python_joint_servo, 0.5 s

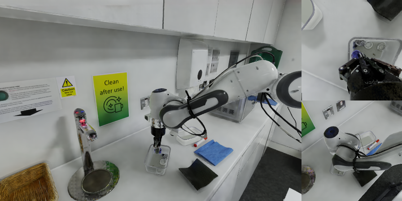R joints -3 32 26 -92 -17 122 -11, 647 222 42, 2 -1 -100, -64 77 -2, 5. Camera 165 658 555, 74 -59 -33, -62 -78 1
arm.servo_j([-0.047, 0.563, 0.462, -1.614, -0.294, 2.132, -0.196])
arm.gripper.move(0.005)

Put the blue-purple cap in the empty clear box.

arm.servo_j([-0.165, 0.449, 0.475, -1.644, -0.206, 2.047, -0.289])
arm.gripper.move(0.000)
